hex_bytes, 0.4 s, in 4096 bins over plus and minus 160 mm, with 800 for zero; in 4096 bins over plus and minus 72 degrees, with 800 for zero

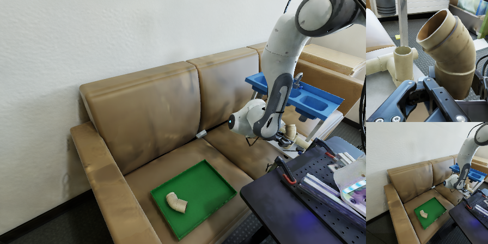R 574 612 617, 95 32 6, 9 -9 -99, 50. Camera 820, 5 66 75, 100 -7 0

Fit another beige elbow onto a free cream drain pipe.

8587D78C3813852809E63
